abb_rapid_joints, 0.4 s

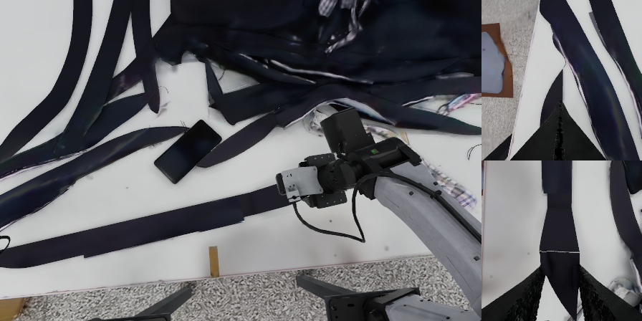R joints 15 90 60 -51 -19 -82, 273 -144 87, 5 34 -94, 99 12 10, 46. L joints 39 92 57 -38 -27 -54, 208 543 84, -9 50 -86, 99 12 -3, 0. Camera 146 9 750, 29 -3 -96, -9 -100 1
T_ROB_R: MoveAbsJ [15.4,90.5,59.8,-50.9,-18.6,-81.9], vmax, fine, tool0;
T_ROB_R: g_MoveTo 45.9;
T_ROB_L: MoveAbsJ [39.4,92.4,57.3,-38.3,-26.7,-54.0], vmax, fine, tool0;
T_ROB_L: g_MoveTo 0.0;

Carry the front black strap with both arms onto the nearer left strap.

T_ROB_R: MoveAbsJ [17.8,91.8,60.8,-49.7,-18.6,-79.9], vmax, fine, tool0;
T_ROB_R: g_MoveTo 0.5;
T_ROB_L: MoveAbsJ [41.4,93.6,58.5,-37.2,-26.4,-52.2], vmax, fine, tool0;
